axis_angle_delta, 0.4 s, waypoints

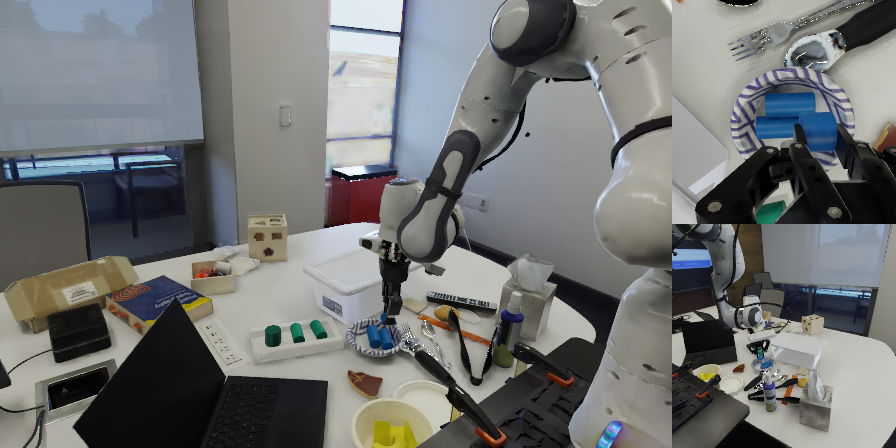R 519 -72 105, 3 -4 -100, -81 58 -5, 29. Camera -87 588 664, 73 -59 -34, -61 -79 3

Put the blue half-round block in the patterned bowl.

position: 3.2 -0.2 -3.0; rotation: 0.51 0.45 0.74 4.9; gripper: 0.0
